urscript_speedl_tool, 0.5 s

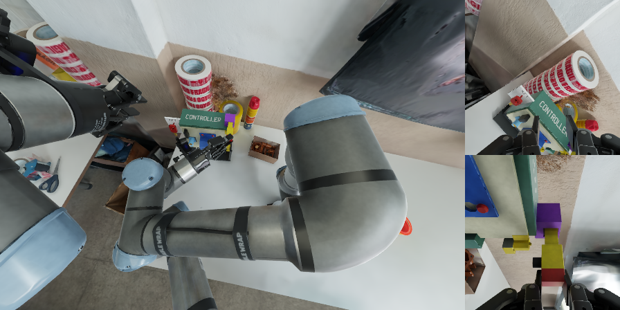R 23 462 255, 77 0 64, 0 -100 0, 27. L -209 277 236, 10 71 70, 65 -58 49, 36. Camera 762, 7 92 38, 100 -7 0

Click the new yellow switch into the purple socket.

speedl(in_tool([0.015, 0.000, 0.015, 0.01, -0.02, 0.01]), a=5) # right
rq_move(254) # right
speedl(in_tool([0.000, 0.000, 0.000, 0.00, 0.00, 0.00]), a=5) # left
rq_move(149) # left
